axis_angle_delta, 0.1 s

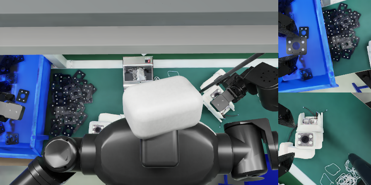R 227 -307 151, 4 2 -100, 76 65 4, 62. L 150 516 254, 1 -1 -100, -97 26 -1, 44. Camera 43 42 1270, 16 0 -99, -1 -100 0

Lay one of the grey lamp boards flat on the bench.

right position: 0.0 0.0 0.0; gripper: 6.2
left position: -0.8 1.7 -5.7; rotation: 0.80 0.60 -0.02 0.6; gripper: 3.3
